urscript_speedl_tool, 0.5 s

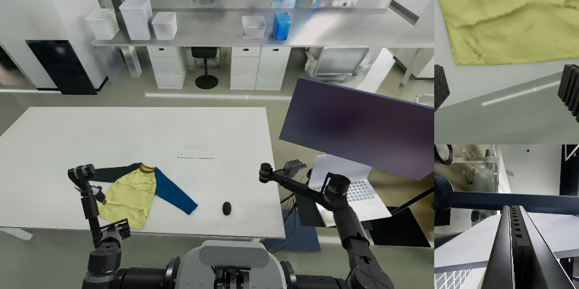R 507 1056 710, 92 12 37, 11 -99 5, 0. L -711 1145 543, 0 100 0, 93 0 -38, 79. Camera 1336, -1 77 64, 100 1 0

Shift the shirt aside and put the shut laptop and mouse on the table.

speedl(in_tool([-0.001, 0.001, -0.001, 0.01, 0.01, -0.01]), a=5) # right
rq_move(255) # right
speedl(in_tool([0.005, 0.002, 0.003, 0.00, 0.00, 0.00]), a=5) # left
rq_move(0) # left
